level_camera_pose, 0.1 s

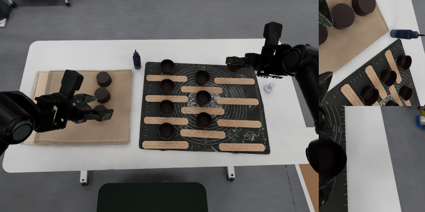R 331 771 509, -21 83 52, 96 26 -2, 61. L -180 756 310, 48 77 43, 79 -16 -59, 79. Camera 854, 2 93 38, 100 -2 0
R583693377479583552596526498061 L455689327548577543579484441079

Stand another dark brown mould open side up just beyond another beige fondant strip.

R587696380488582556599514501051 L450691327539582542580492441080
